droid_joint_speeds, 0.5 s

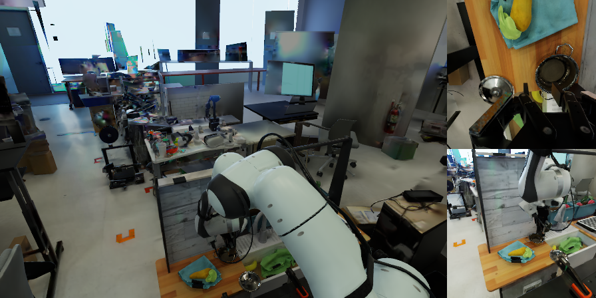R joints 24 55 -18 -105 24 155 83, 602 35 108, -2 -8 -100, 100 -5 -1, 40. Camera -129 317 997, 85 -30 -43, -33 -94 0

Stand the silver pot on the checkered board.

[-0.10, 0.00, 0.05, 0.02, -0.01, 0.00, -0.08, 0.52]
